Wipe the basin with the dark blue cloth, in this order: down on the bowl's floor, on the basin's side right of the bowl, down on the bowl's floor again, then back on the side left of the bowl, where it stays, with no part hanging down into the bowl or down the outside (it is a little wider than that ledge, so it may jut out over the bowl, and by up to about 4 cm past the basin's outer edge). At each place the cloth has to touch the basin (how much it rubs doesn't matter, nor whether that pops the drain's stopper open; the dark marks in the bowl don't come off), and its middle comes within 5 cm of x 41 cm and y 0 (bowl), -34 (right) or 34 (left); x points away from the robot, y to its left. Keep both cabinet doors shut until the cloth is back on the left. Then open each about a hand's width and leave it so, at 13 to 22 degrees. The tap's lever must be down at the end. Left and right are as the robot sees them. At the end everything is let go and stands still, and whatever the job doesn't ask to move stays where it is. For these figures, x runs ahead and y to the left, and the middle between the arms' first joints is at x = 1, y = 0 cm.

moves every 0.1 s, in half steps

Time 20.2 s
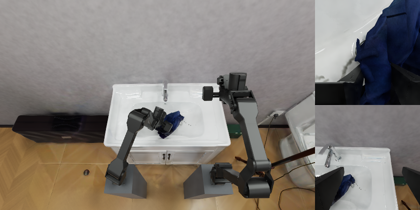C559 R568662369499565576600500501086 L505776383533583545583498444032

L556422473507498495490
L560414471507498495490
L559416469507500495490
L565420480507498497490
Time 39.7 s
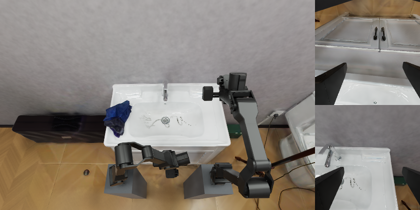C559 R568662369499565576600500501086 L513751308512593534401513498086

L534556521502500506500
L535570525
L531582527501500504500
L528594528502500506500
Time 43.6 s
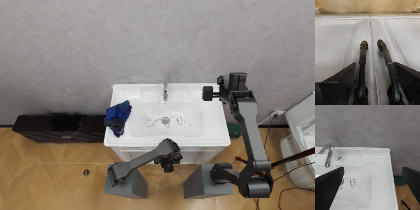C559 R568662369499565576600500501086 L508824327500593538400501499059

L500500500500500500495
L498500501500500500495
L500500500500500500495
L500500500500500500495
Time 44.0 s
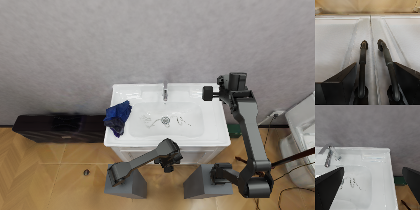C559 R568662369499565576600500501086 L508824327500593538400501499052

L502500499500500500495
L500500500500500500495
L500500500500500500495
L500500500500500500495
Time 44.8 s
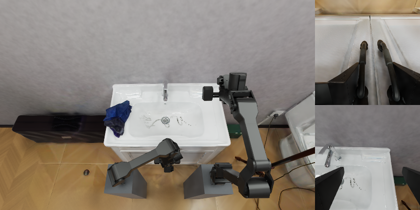C559 R568662369499565576600500501086 L508824327500593537400501499047

hold
L500500487
L499500475
L501500468
L501500470
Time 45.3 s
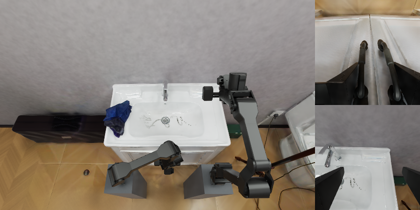C559 R568662369499565576600500501086 L508824323500593538400500499050

L502500471500500500508
L502500471
L502500471500500500508
L501498474500502500508
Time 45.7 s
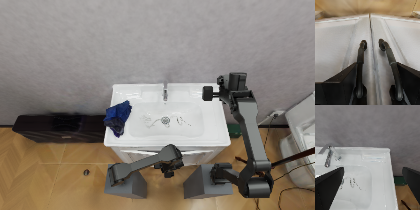C559 R568662369499565576600500501086 L509824319499592539400500498055

L501500474500502500508
L501500474498500501508
L502500482497500499508
L503500484497500499508
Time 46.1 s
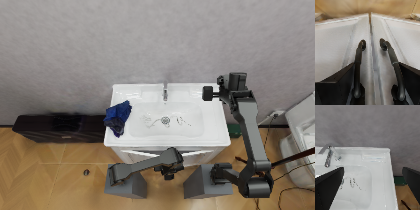C559 R568662369499565576600500501086 L508824315499592539400500498061

L501498480498502501508
L503498480
L504500482497502499508
L503500484499500498508
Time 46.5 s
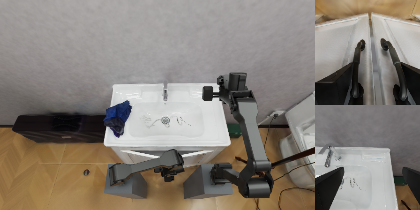C559 R568662369499565576600500501086 L508824313500592539400500498066

L504498482
L502500482498500501508
L501500485
L503498486497502499508
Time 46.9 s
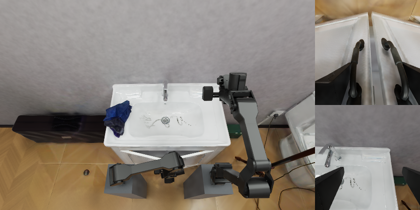C559 R568662369499565576600500501086 L508824311499592540400500497071

L504500483497502499508
L503500484
L503500486498502501508
L504498488
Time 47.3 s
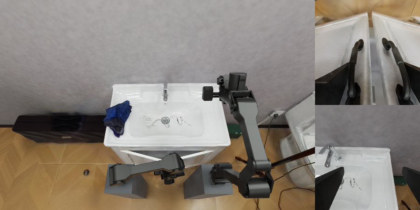C559 R568662369499565576600500501086 L508824309499592540400500498075

L506500487497500499508
L505500485
L504500483497502499508
L503500484497502499508
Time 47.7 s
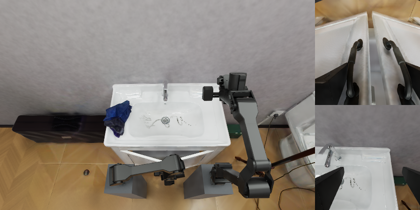C559 R568662369499565576600500501086 L508824307499592540400500498080

L503500484
L503500486497500499508
L503500490
L503500490496502500508
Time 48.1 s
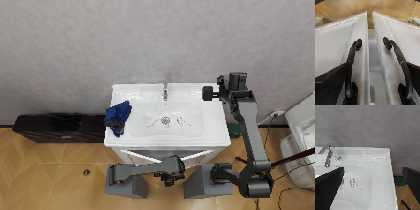C559 R568662369499565576600500501086 L508824306499591540400500498083

L503500490
L504500492
L502500495498502501508
L504500494
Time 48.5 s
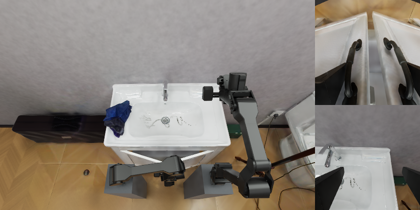C559 R568662369499565576600500501086 L508824306499592540400500498084

L504500494
L504500494
L504500494
L504500494497500499514
L506500493
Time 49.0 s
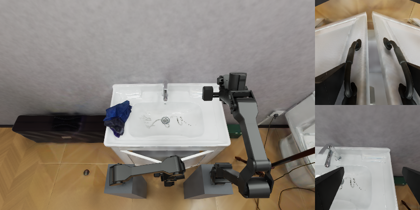C559 R568662369499565576600500501086 L508824306499592539400500498087

L506500493
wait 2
L504500499
L504480477
L504460454
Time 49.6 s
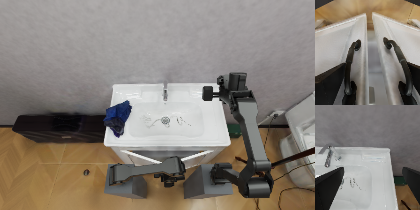C559 R568662369499565576600500501086 L508822304499592540400499498088

L499430453
L500500500500500500500
L500500500500500500500
L500498511
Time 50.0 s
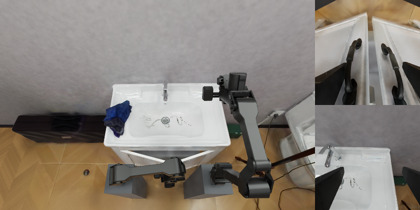C559 R568662369499565576600500501086 L508822305499592540400500497086

L497500510
hold
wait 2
L502500499
L506500498
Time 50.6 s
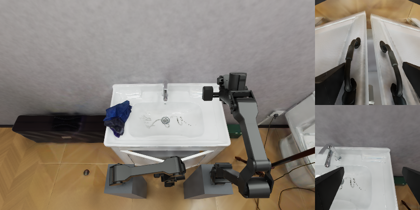C559 R568662369499565576600500501086 L508822305498591541400499497086

L504500494
L504498492
L501498491
L504496492497500499500
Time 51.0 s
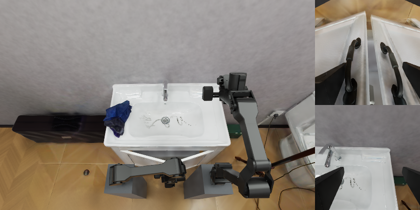C559 R568662369499565576600500501086 L508822304498591541400499497086

L502496495
L500496494
L504496494
L502494493499502498500
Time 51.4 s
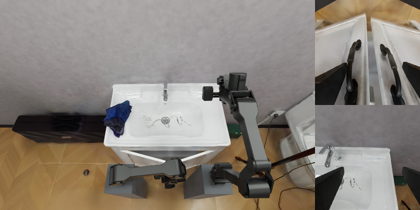C559 R568662369499565576600500501086 L509821302498592539400499497086

L502494493
L501494491
L502496495
L500496496
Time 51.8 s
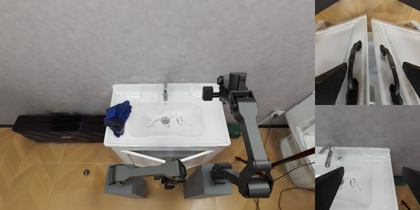C559 R568662369499565576600500501086 L509820301499592539400500498086

L500494494
L502494493497502499500
L502494493
L500494494
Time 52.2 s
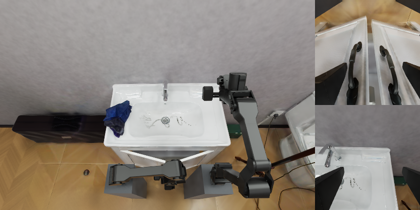C559 R568662369499565576600500501086 L508819300499592538400500499086

L502492495
L503494497
hold
hold
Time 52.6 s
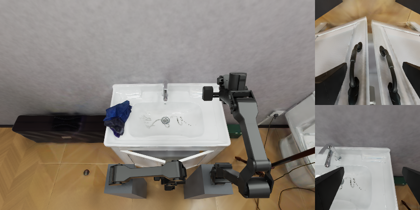C559 R568662369499565576600500501086 L509819299499592538400500499086

hold
L502460493
L501420485
L501400485
L499400492
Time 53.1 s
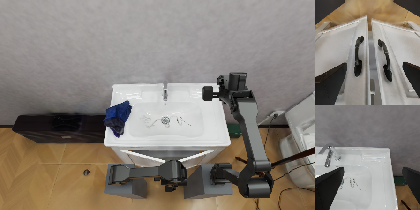C559 R568662369499565576600500501086 L509804297500592538400500499086

L499440498
L499482498
hold
hold
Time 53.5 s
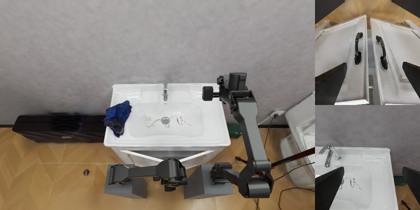C559 R568662369499565576600500501086 L508799297499592538400499499086

hold
hold
hold
hold
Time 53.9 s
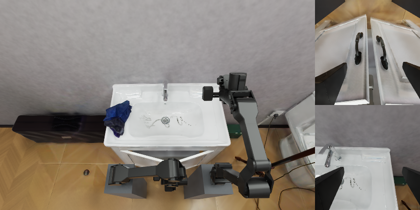C559 R568662369499565576600500501086 L509799297499592538400500499086

hold
hold
hold
hold
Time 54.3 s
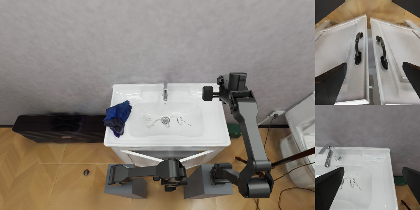C559 R568662369499565576600500501086 L509799297499592538400500499086

hold
hold
hold
hold
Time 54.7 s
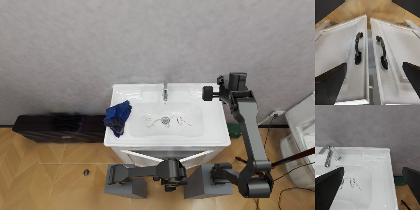C559 R568662369499565576600500501086 L509799297499592538400500499086

done
